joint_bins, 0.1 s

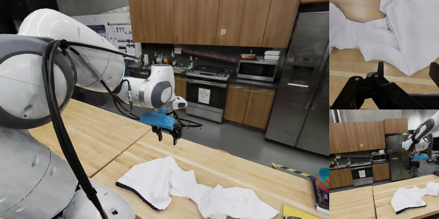R joints 1 -24 1 -148 0 127 0, 410 11 275, 3 -2 -100, -4 100 -2, 70. Camera -125 -302 742, 77 46 -44, 50 -87 -4

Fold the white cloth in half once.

133 134 137 125 131 136 140 193
